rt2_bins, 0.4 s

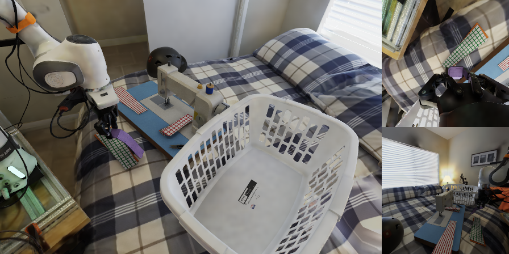R 309 -148 180, -2 0 -100, 82 58 -2, 47. Camera 91 -713 732, 55 45 -70, 65 -76 2

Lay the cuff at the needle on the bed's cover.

0 111 96 123 128 127 117 147
